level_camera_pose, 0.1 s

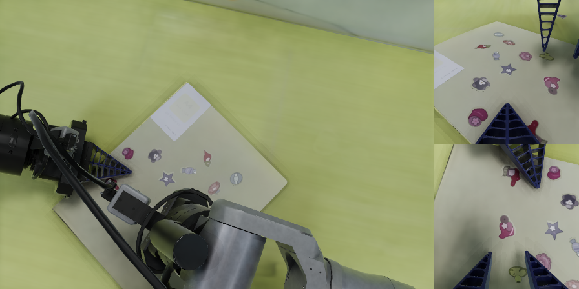R -86 770 92, -41 87 27, 49 -4 87, 39. L -149 797 174, 92 38 -13, -14 0 -99, 0. Camera 823, 0 96 27, 100 0 0
R478693273459587527549496587039 L463699294592538487486500401000

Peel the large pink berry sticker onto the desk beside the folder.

R477694274460587528552496586039
